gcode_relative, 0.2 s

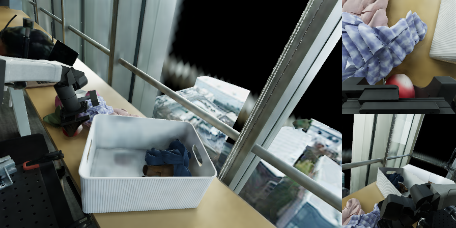R 409 301 28, 30 -9 -95, -23 -97 2, 72. Camera 272 -377 537, 62 62 -48, 77 -59 23

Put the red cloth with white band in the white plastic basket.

G91 G1 X0.1 Y0.1 Z1.3 A0.0 B-0.2 C0.0 S72.9
